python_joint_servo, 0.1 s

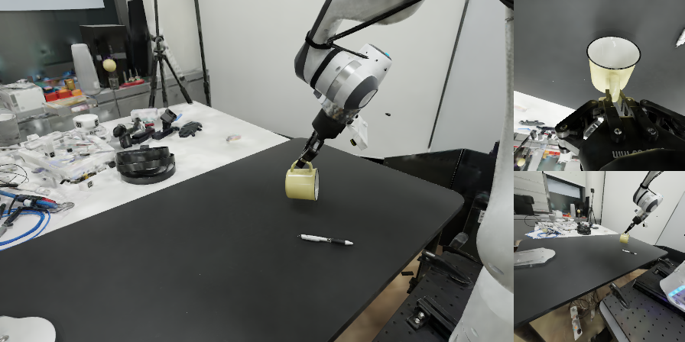R joints -8 19 -22 -126 61 147 -110, 546 -261 143, 43 18 -89, -50 86 -7, 17. Camera 27 419 559, 63 -62 -47, -70 -72 0
arm.servo_j([-0.145, 0.332, -0.379, -2.196, 1.062, 2.559, -1.927])
arm.gripper.move(0.017)

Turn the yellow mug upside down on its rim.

arm.servo_j([-0.282, 0.328, -0.320, -2.226, 1.390, 2.435, -2.259])
arm.gripper.move(0.000)
